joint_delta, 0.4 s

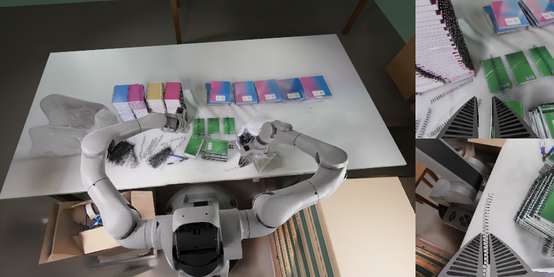R joints 43 -74 -142 -106 22 3 59, 381 -255 85, -14 35 -93, 94 35 -1, 9. L joints -29 36 113 -97 -137 29 45, 618 52 151, 44 -14 -89, -31 -95 0, 27. Camera -99 -31 1310, 48 -3 -88, -9 -100 -1

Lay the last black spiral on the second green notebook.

R567499497475554424528493 L499504501496501500499502
